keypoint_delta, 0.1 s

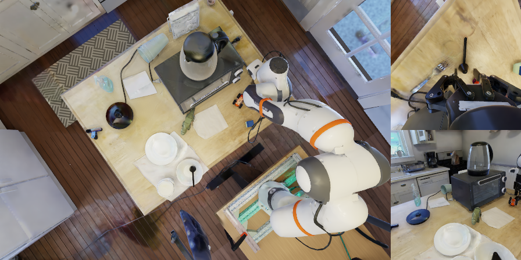R 311 1093 270, -1 100 0, -9 0 -100, 53. Camera 1126, 1 100 4, 100 -1 0

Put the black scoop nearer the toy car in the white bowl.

R500514501503501504501501495
